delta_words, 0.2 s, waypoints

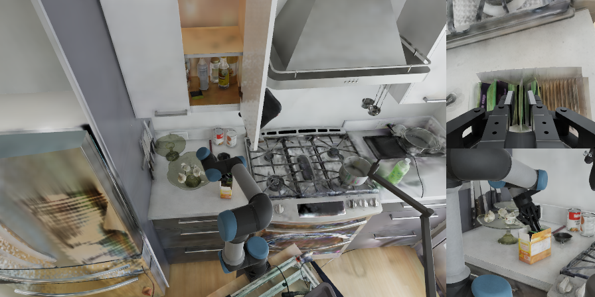R 20 1359 1017, 45 88 12, -9 18 -98, 15. Camera 1503, 0 74 68, 100 0 0

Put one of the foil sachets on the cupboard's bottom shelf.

R right 0 tipaway 0 close 15
